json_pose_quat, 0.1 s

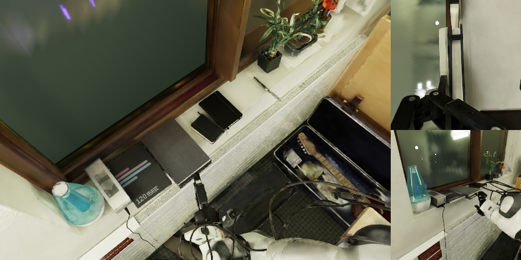R 640 141 -23, 88 -48 0, -1 -1 -100, 88. Camera 410 350 944, 34 -30 -89, -67 -74 0
{"arm": {"position": [0.640, 0.141, -0.023], "rotation": [0.358, -0.365, 0.607, -0.608], "gripper": 0.088}}

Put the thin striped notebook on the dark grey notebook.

{"arm": {"position": [0.618, 0.181, -0.002], "rotation": [0.393, -0.393, 0.588, -0.588]}}
